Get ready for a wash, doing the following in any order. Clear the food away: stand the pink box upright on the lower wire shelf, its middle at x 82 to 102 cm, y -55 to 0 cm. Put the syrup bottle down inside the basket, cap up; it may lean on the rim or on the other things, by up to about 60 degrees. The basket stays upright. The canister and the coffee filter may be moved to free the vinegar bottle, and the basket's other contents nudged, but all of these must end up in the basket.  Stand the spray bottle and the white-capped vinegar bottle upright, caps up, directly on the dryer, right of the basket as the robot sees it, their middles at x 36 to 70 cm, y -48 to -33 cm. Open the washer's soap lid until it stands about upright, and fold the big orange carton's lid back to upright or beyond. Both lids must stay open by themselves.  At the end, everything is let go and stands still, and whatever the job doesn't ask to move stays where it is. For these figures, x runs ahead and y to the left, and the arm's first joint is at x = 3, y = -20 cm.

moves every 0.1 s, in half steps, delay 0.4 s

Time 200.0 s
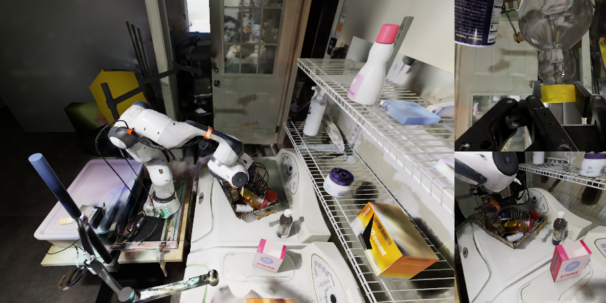C539 R502694472491547588400499491034e399616437

R503496501
R501496502
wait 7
R502496499500500500527
R502496499500500500527
R502496499500500500527
R498500497498500501520
R497504495497500502512
R495504496
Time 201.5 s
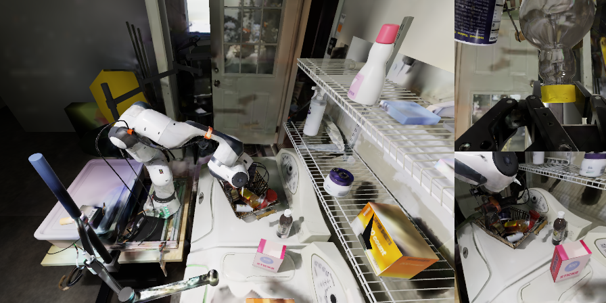C539 R502694473492547588400500491034e399616437

R495506496
R495506496
R495506496
R498504497
R498504497
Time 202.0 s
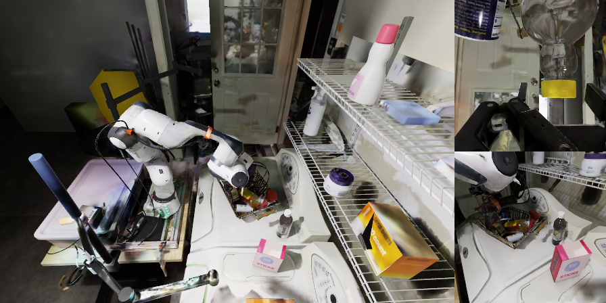C539 R502693473493546588400501491061e399616437

hold
hold
hold
hold
hold
R500468486
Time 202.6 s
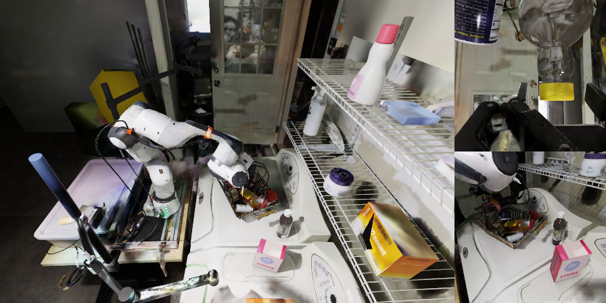C539 R502694473492547588400499491061e399616437

R502436473
R507410444500508500523
R506394420501516502523
R507416406500530504522
R504442402500538507513
R498470433500528507505
R504484436500532507500
